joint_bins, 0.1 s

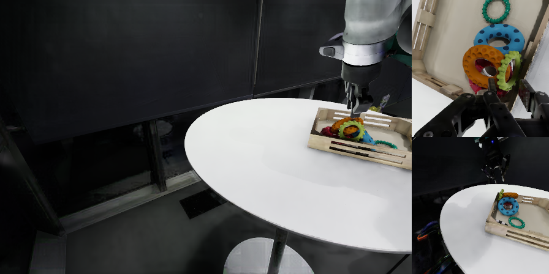R joints 1 1 2 -130 -36 128 -17, 534 -61 149, 8 -45 -89, -68 63 -38, 34. Camera 284 561 360, 77 -43 -47, -51 -86 -4

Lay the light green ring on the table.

128 133 128 132 130 124 127 98
